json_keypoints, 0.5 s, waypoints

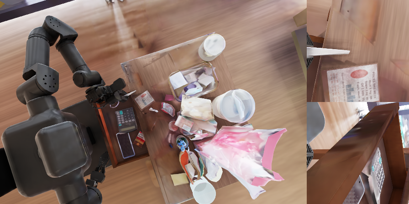R -5 -150 -93, 55 71 -44, 79 -61 0, 0. L 258 134 39, 33 -7 -94, 10 -99 11, 15. Camera 380 -4 1177, 1 4 -100, 93 -38 0
{"right": {"points": [-71.3, -235.4, -40.2, -13.1, -144.3, -93.2, 2.7, -156.6, -93.2]}, "left": {"points": [218.8, 142.9, 152.2, 259.7, 117.1, 41.1, 256.1, 151.2, 37.2]}}

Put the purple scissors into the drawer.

{"right": {"points": [-71.5, -235.6, -40.1, -13.3, -144.5, -93.1, 2.5, -156.7, -93.2]}, "left": {"points": [152.5, 108.2, 115.4, 187.7, 80.4, 3.7, 188.8, 100.2, 0.9]}}
